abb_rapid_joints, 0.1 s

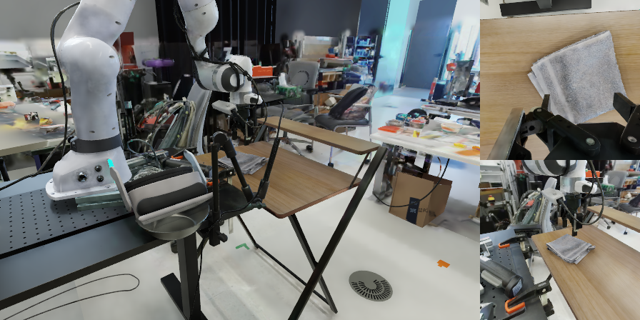R joints 8 30 2 -124 -3 154 14, 548 106 112, 0 1 -100, -1 100 1, 88. Camera -107 -871 493, 52 77 -36, 83 -56 0
MoveAbsJ [8.0,30.2,2.3,-124.2,-3.4,154.3,13.6], vmax, fine, tool0;
g_MoveTo 88.4;

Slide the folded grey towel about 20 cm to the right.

MoveAbsJ [9.1,33.6,1.3,-120.4,-4.1,154.3,15.1], vmax, fine, tool0;
